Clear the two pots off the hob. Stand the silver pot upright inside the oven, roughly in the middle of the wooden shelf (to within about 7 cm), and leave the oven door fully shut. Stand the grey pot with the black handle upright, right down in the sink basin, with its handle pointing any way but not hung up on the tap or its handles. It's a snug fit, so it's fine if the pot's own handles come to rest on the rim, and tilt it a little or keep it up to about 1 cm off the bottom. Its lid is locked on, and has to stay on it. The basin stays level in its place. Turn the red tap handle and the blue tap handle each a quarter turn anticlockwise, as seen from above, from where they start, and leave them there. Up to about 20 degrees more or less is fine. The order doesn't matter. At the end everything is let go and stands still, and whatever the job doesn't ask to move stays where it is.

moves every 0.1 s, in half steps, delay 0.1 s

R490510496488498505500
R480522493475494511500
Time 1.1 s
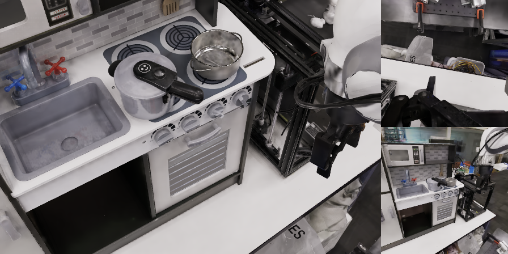C554 R562678357506598481431490428087e634608278

R461538486453492524491
R445552483434490533491
R431558485420492540485
R422558490414494546494
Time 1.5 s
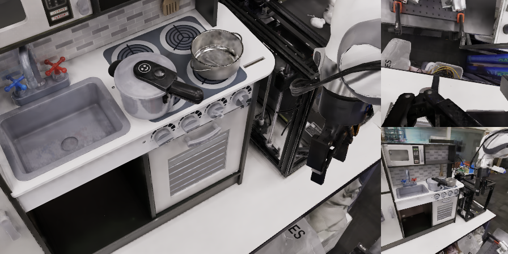C554 R558683354495592461436467431078e631606285

R416550500415500550488
R413542510419504552494
R413536520425514552487
R415532526431520553493
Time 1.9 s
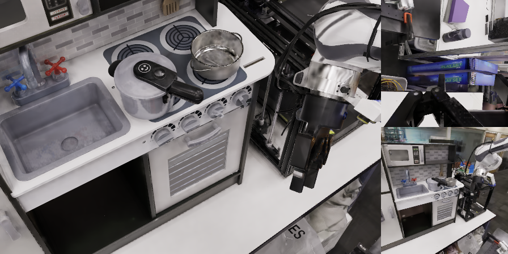C554 R547692351473563427449427455065e618603304

R416532538437530553487
R420532544441536553494
R427536557450546550487
R433538565456552548494
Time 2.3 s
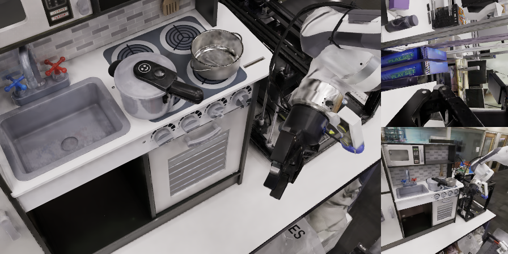C554 R535698354448527419468406490052e602607322

R438544571462560544487
R444546571468564540494
R452550574474570535492
R456552574481572529500
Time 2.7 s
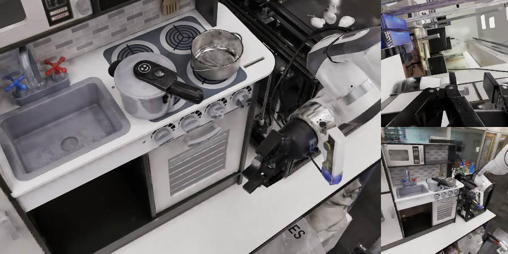C554 R525706364423499436488402515040e592614335

R464552572487574523500
R470556573491574518500
R478560573498574510500
R487564571502574504500
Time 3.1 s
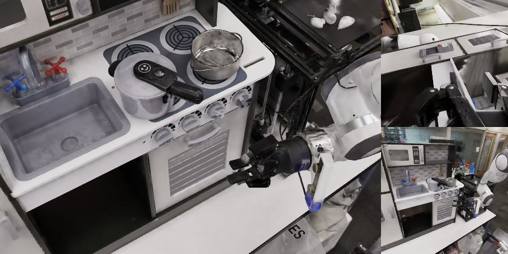C554 R519715376406486469507403524038e587619342

R495564568506572498500
R501564564508570494500
R507562560510566490500
R511562557513564487500
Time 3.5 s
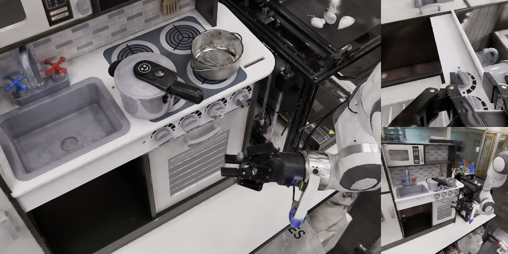C554 R517726387401487504513402518038e585622344

R517560553513560483500
R520560551515558479500
R520552541515550479500
R518546533515544479500
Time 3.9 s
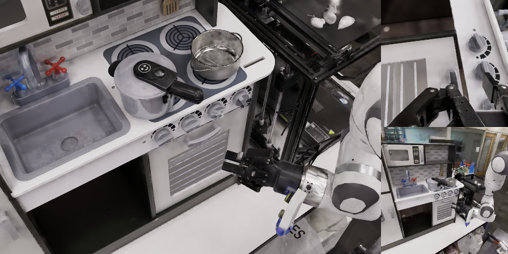C554 R519735396406494533509401508038e583622344

R515534523513534483500
R513526517509526486500
R510516508506516492500
R508508504504510494500
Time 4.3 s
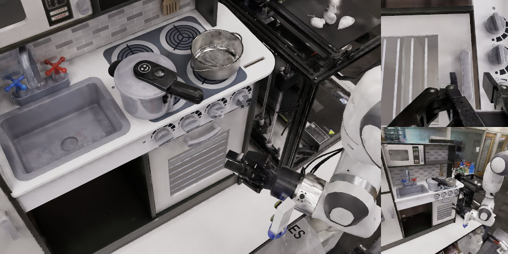C554 R521740400412499548502400502038e581623343

R506504500504506496500
R504502500502506496500
R504500498502506498500
R504500498502506498500
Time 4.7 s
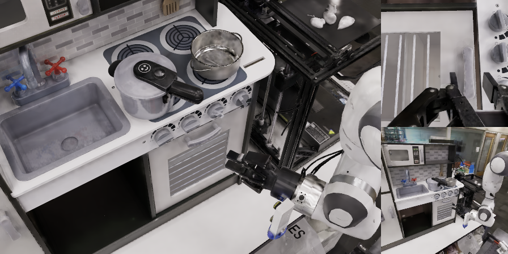C554 R521741400413500549501400501038e580623343

R502500496
R500498496
R500496498
R500494500
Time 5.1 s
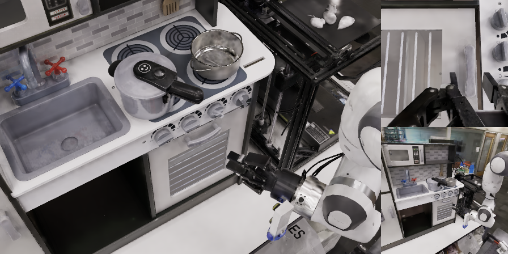C554 R522742400414500551500400500038e580623343

R500494500
R500494500
R481490523
R462484544500502502500
R460484544
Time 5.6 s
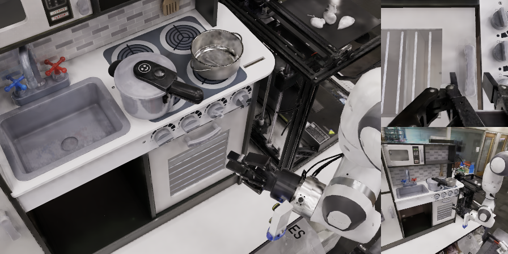C554 R521742401415500552500400500038e580623342

R454486546
R456488544498502502500
R458490544e508500506
R458492540e510502508
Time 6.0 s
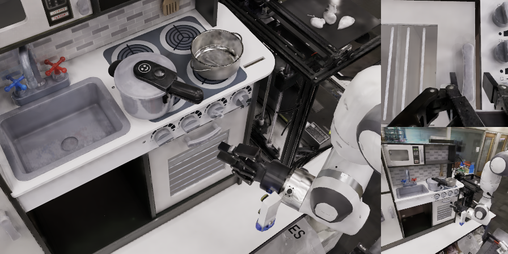C554 R516740406415499553500400498038e579623342

R468494533
R478494533
R482496531
R485498527
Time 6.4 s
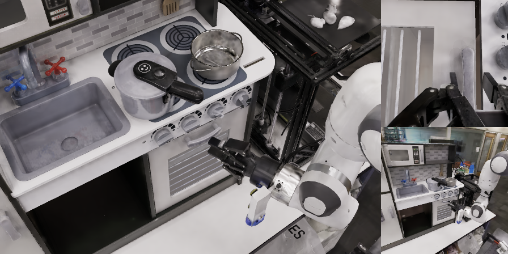C554 R510739409415499553500400498038e579623342

R485498525e515502515
R485498525e517502515
R487498527
R489496527
